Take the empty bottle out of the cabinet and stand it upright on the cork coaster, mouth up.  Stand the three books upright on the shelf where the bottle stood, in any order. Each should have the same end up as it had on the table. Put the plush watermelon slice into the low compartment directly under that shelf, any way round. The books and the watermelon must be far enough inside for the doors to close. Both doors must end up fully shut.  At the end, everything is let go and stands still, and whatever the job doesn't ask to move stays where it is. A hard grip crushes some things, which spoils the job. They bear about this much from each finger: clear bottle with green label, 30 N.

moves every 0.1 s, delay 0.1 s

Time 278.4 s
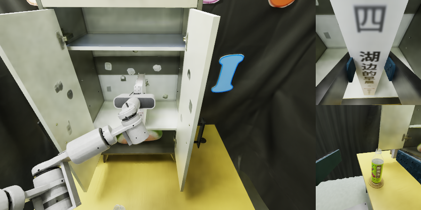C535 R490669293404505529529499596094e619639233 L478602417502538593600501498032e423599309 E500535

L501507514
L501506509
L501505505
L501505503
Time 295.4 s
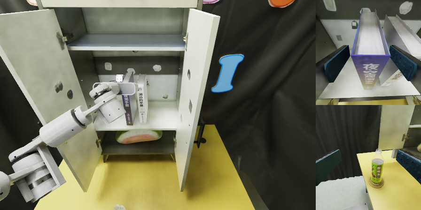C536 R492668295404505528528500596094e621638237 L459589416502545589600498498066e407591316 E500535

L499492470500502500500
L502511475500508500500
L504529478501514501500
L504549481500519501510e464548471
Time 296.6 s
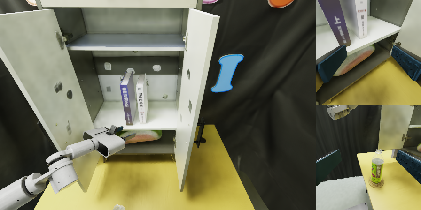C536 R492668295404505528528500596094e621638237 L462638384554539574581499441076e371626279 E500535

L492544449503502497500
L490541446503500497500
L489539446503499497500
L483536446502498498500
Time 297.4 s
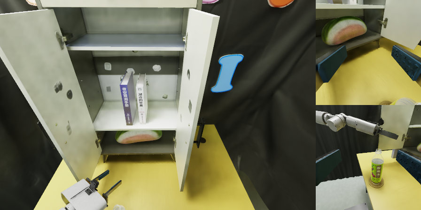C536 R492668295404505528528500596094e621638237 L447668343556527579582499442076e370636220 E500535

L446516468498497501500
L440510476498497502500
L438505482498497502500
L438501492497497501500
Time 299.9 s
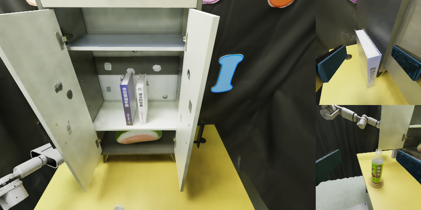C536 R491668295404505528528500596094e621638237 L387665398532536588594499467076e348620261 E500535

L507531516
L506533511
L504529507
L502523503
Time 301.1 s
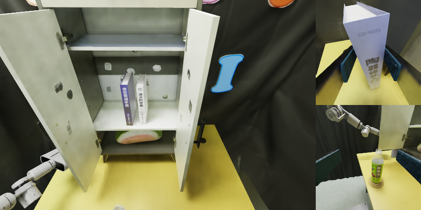C536 R491668295404505528528500596094e621638237 L382684405532536588594499467040e362625272 E500535

L498499503
L502499505501500501511
L503499509501500501511
L505499511500500500505
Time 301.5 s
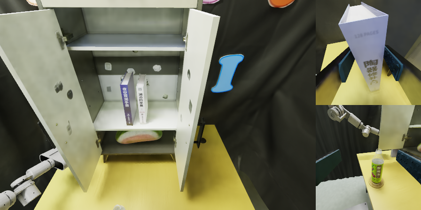C536 R491668295404505528528500596094e621638237 L381684407531536588594500467047e362624274 E500535

L504498511
L503499507
L501499502
L500499500500500500460
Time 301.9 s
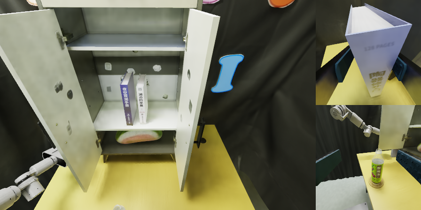C536 R491668295404505528528500596094e621638237 L382684410531536588594500467050e364623278 E500535

L500499500500500500460
L500500500500500500461
L500500500500500500468
L500500500500500500468
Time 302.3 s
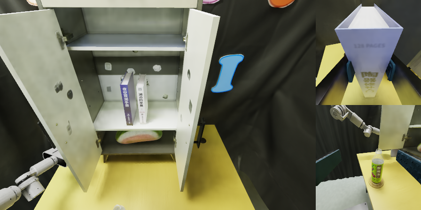C536 R491668295404505528528500596094e621638237 L383684410531535588594499467032e364623278 E500535

L500500500500500500468
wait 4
L499494498
L498489496
L495487486501501500490
L492486476
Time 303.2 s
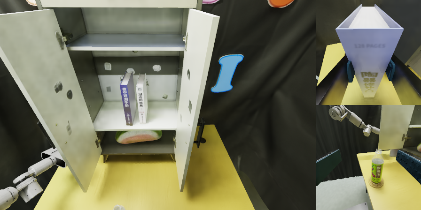C536 R492668295404505528528500596094e621638237 L382682407532536588594500466032e359624272 E500535

L485490457502502499490
L480494442502503499490
L482497435502504499490
L485502432501504499490
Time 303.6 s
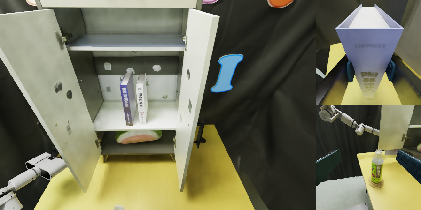C536 R491668295404505528528500596094e621638237 L375679385535533588593500463032e350623252 E500535

L490499432500505499490
L494501431499506500490
L498498431499506500490
L500499430498506500490
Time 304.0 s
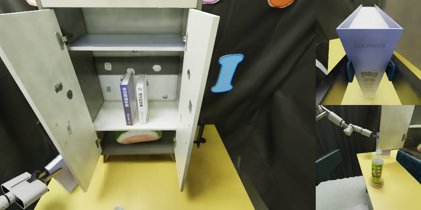C536 R491668295404505528528500596094e621638237 L372678360541532585590500457032e343620230 E500535

L503499430498507501490
L504497432498508501490
L510497433497508501490
L516500432497508501490
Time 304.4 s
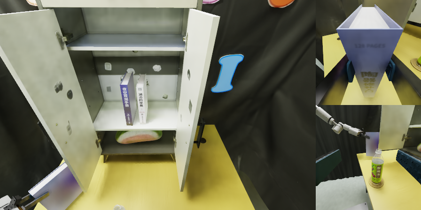C536 R491668295404505528528500596094e621638237 L374676327550536579584500446032e341609209 E500535

L526499444498508500490
L533501456498508500490
L544500475500507499490
L552502491501507499490
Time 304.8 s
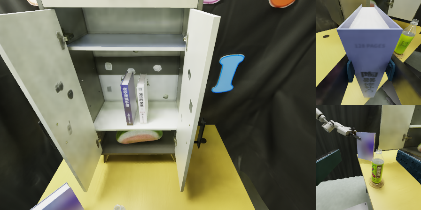C536 R491668295404505528528500596094e621638237 L386676310558538572578500437032e342604199 E500535

L559501509501506498490
L562501521501504498490
L560499531
L558499534500499500490
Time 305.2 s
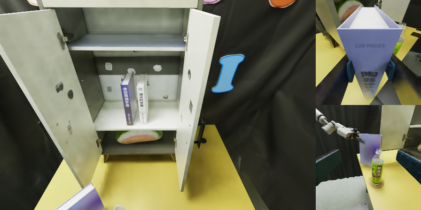C536 R491668295404505528528500596094e621638237 L414678316564536568573500431032e346614205 E500535

L555497538499497501490
L553496541499495501490
L549493546498492502490
L547493546496491503490
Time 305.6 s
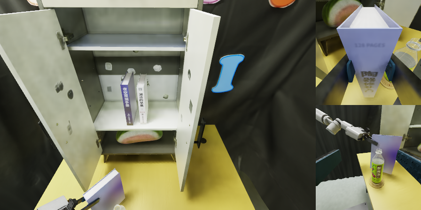C536 R491668295404505528528500596094e621638237 L436678334557540572578500438032e356628221 E500535

L543491547496489503490
L539489548496488503490
L535480548496486503490e548520554
L532473545495485502490e555515552
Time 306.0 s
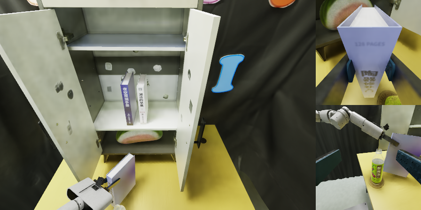C536 R492668295404505528528500596094e621638237 L452674354541548577588500453032e373638241 E500535

L523460541496484502490
L518452535496483501490
L510442528497482500490
L503435522498481500490e572490533
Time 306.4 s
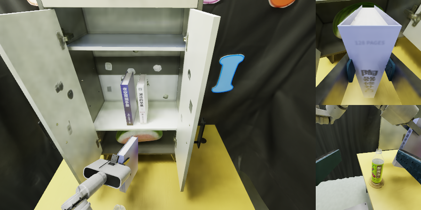C536 R492668295404505528528500596094e621638237 L459659368522554581597500474032e396641258 E500535

L496434514499483500490e563483533
L492431509499483499490
L488432507499484499490
L486430506500485499490e534462548
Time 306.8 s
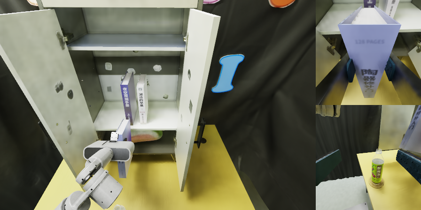C536 R492668295404505528528500596094e621638237 L456632373500557582600500500032e421633274 E500535

L484433509501487500490e520459551
L483431513503489500490
L483440520505493500490
L482449527506497501490e486467539
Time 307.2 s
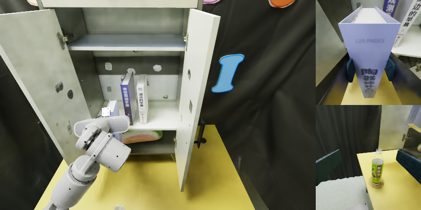C536 R492668295404505528528500596094e621638237 L448601379485554583598500518032e428617294 E500535

L484469533508503501490e462484531
L484486536510508501490
L486496546510511501490
L488500556510513500490
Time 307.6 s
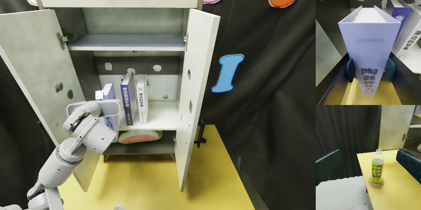C536 R492668295404505528528500596094e621638237 L443593392491545589600500510032e417612302 E500535

L492504555507508500490e456495509
L495505554504503500490e473485514
L498505544
L500504533
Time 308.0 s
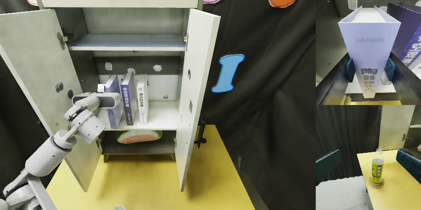C536 R492668295404505528528500596094e621638237 L440597415500537593600501499032e402611305 E500535

L501506523
L501507515
L501507509
L500506505
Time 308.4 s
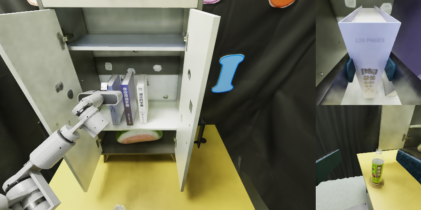C536 R492668295404505528528500596094e621638237 L439600424500537593600501499032e401609307 E500535

L500505503e494498501
L500505502e493498501
L500502501
hold
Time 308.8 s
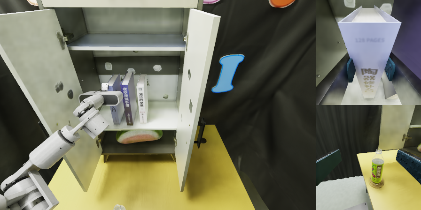C536 R492668295404505528528500596094e621638237 L440601425501536593600500499032e400608307 E500535

hold
hold
L500500500500500500534
L500500500500500500534
L500499500500500500529
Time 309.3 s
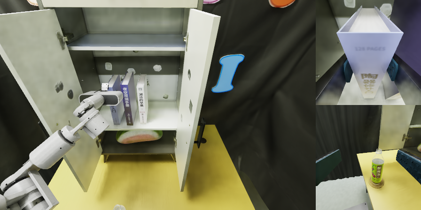C536 R492668295404505528528500596094e621638237 L440601425501535594600500499050e400608307 E500535

L500499500500500500516
hold
hold
hold
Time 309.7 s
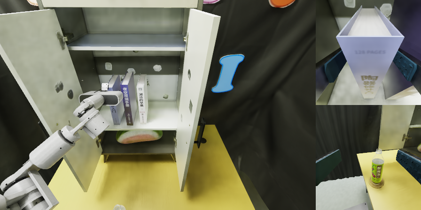C536 R492668295404505528528500596094e621638237 L440601425501535594600500499066e400609307 E500535

hold
L500495488
L500491476
L499486464
L498483455
L500490461500501500500
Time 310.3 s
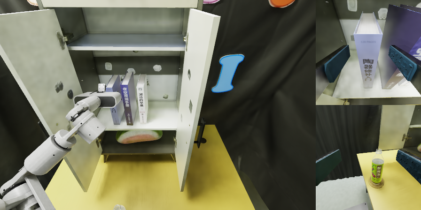C536 R492668295404505528528500596094e621638237 L440595411501535594600499499066e399612304 E500535

L503496470500502500500
L512515476502506500500
L520530480504510499500
L526548483504513499500
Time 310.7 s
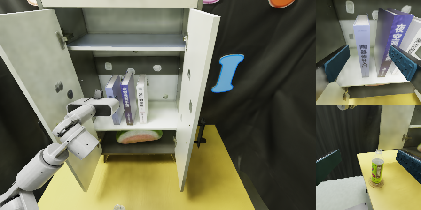C536 R492668295404505528528500596094e621638237 L443597401507533594600500493066e397619298 E500535

L530554487505514499500
R505499505500501500460 L528559484505514499460
R511499510500502501460 L525557481506514499460
R518498515500504501460 L517555470505514499460
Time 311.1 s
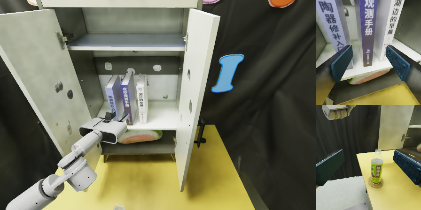C536 R493668297404504529529500596070e622638236 L458622394530523593595499469042e386632277 E500535

R523497518500505501460 L510552459504514499465
R528496523501506501460 L500545450504512499478e481517434
R532496527501507501464e515495501 L492538444503509498492e487514427
R533496528500507501477e516494502 L485532441502507498500
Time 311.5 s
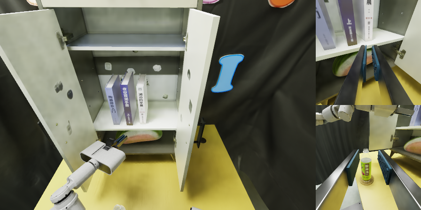C536 R503667305407503536536500593024e625637235 L459640377545517588589499455007e379639255 E500535

R533495528500507501491 L482527440502507499500
R533494529500508501500 L476524441502506499500
R532495528500508501500 L471521443501505499500
R532495529500509500500 L464520446500505499500
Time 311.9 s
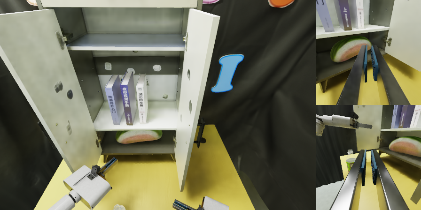C536 R517665318412502547547500588007e630635235 L450650352553513584584499446005e377639224 E500535

R532495529500509500500 L458517451501505500500
R532494530500510500500 L450513460500503500500
R531493530500511499500 L444510467499502500500
R529493532499512499500e511495504 L440507478
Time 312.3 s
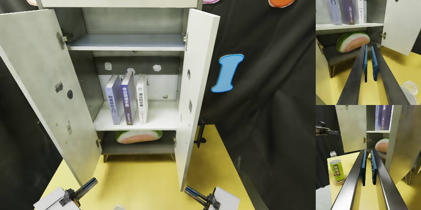C536 R532662333420501561561499580007e633634234 L428656332558511580581499441005e372630203 E500535

R528493533498512499500e511495508 L437505488499502500500
R523492536498510499500 L445502505
R519492538499508498500 L455499519501501500500
R512492539498506498500 L465497537502501499500
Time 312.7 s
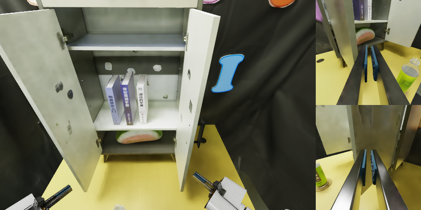C536 R541659346430504571571500570007e636632237 L407659330560513579580499440005e362625204 E500535

R506492540498504498500 L473496552502502499500
R498493536 L483494560502502499500
R493495532499501499500 L489493563502501499500
R491497524 L500494550
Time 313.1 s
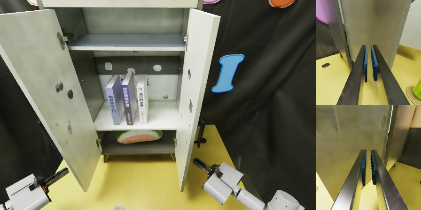C536 R542657363434508575575500566007e638631251 L396658355562510578578500438005e354627225 E500535

R490497517 L509495535502501499500
R494499508 L506498517
R498498502 L502498505
hold
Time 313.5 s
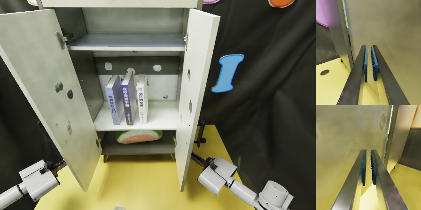C536 R539655368434508575575500566007e636630258 L398656364563508577578499437005e354629237 E500535

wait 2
R490499500500501500500 L509499500500499501500
R480499500500502499500 L519499500
R475499500500502500500 L522500499499499500500
R473499500500502500500 L524500500499498500500
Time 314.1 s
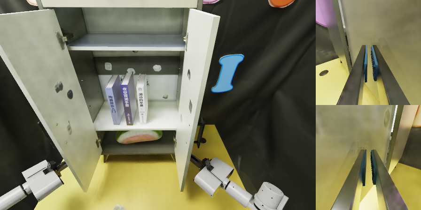C536 R534656367436509576576500564007e633632258 L403656364562508578578500438005e356630236 E500535

R467499502500503500500 L529500501500497500500
R500500500500500500500 L500500500500500500500
R500500500500500500500 L500500500500500500500
R490505502500502497500 L506500502
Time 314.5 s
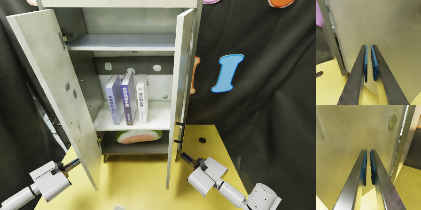C536 R530656368437508577577501563005e629634258 L409656364561509579579499439005e359632234 E500535

R486498497 L506499500
hold
hold
hold
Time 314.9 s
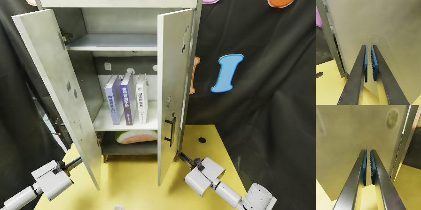C536 R527656367437509577578500563005e625635259 L411656364560508579579500439005e361633234 E500535

R492500501 L504500500
R483499502501501501500 L509500501500499500500
R477498503501502501500e473509498 L511500501
R475499504500503501500 L512500501500499500500
R480498505 L513500502500498500500
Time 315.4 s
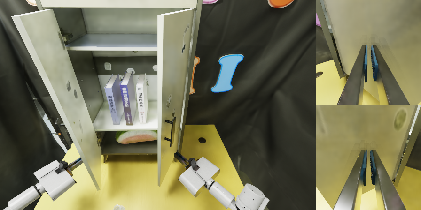C536 R518656369439508579579500561005e618637259 L415656365559508580581499441005e363634234 E500535

R485499504500501500500 L515500502
R487499504500502500500 L517500504500498500500
R488499505 L519500505
R487499506500501500500 L521500507500497500500
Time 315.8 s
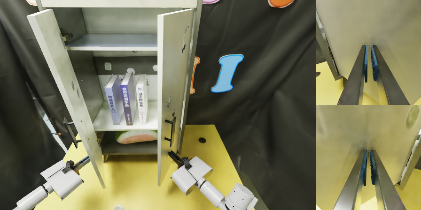C536 R513656370442508581581501559005e609639259 L422657366557509582582499443005e368636234 E500535

R486500507500502500500 L522499510500497500500
R483499510500502500500 L525499513500497499500
R481499511500502500500 L524499516500496500500
R478498516500503500500 L525498519500496500500
